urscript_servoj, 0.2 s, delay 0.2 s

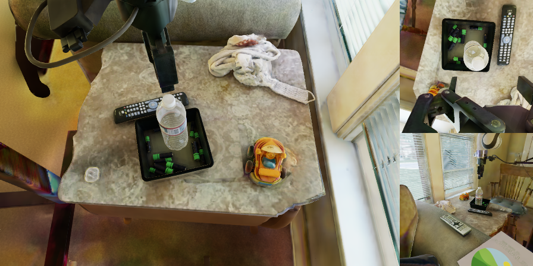R joints 4 22 -3 -118 1 140 -12, 590 13 284, -1 -1 -100, -24 97 0, 88. Camera 638 -285 623, 2 46 -89, 100 -7 -1
servoj([0.0707, 0.3867, -0.0504, -2.0631, 0.0154, 2.4502, -0.2110])
rq_move(1)

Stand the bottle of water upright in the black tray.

halt
